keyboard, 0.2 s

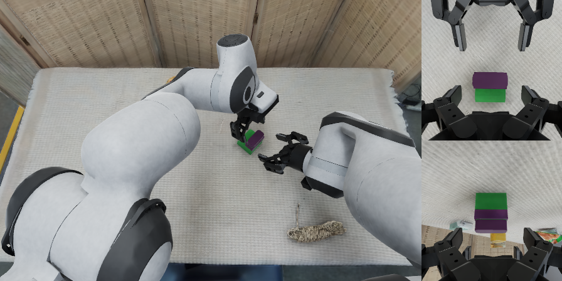R 178 770 307, -57 62 53, -68 0 -73, 85. L 126 757 356, 25 94 -24, -68 -1 -73, 85. Camera 866, -1 92 39, 100 1 0

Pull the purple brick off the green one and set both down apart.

R> a5 f15 w7 L> d4 f10 s1
